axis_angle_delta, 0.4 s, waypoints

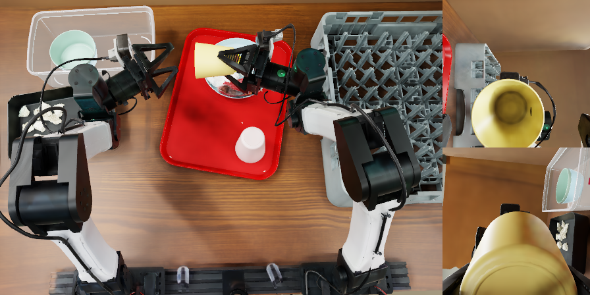R 451 8 203, 32 95 2, 9 -1 -100, 64. L 456 125 212, 53 -85 2, -4 0 100, 93. Camera 17 27 914, 32 -1 -95, -3 -100 0

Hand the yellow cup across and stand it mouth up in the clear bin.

right position: -0.6 0.5 -1.1; rotation: 0.03 0.88 0.47 2.4; gripper: 2.3
left position: 0.6 -0.1 -2.1; rotation: -0.19 0.96 0.19 3.5; gripper: 9.4
